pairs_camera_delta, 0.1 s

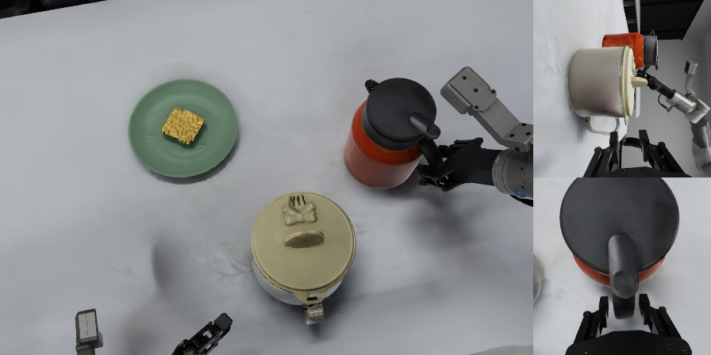R 245 -24 819, -38 -10 92, 74 -63 24, 37. L -58 194 731, 70 -58 42, 12 -48 -87, 25. Camera 870, 0 -37 -93

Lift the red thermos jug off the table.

R: position x=-5 y=-1 z=+9 rotation rx=-0.1 ry=-0.2 rz=+0.1 grip=+1 | L: position x=+0 y=+0 z=+0 rotation rx=-0.1 ry=+0.0 rz=+0.0 grip=+1
